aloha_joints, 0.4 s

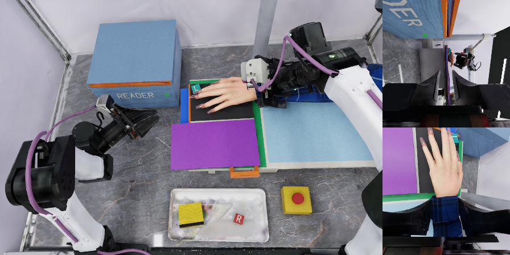R joints 17 109 100 -52 -37 -75, 421 -94 188, 20 69 -69, 94 7 34, 64. L joints 9 109 28 82 54 -90, 370 204 138, 71 -70 0, -1 0 100, 31. Camera -4 4 835, 43 11 -89, 6 -99 -10
[0.159, 1.897, 0.487, 1.423, 0.935, -1.566, 0.39, 0.298, 1.900, 1.747, -0.900, -0.643, -1.301, 0.79]

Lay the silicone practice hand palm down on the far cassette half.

[0.159, 1.897, 0.487, 1.423, 0.935, -1.566, 0.39, 0.293, 1.890, 1.707, -0.890, -0.632, -1.281, 0.61]
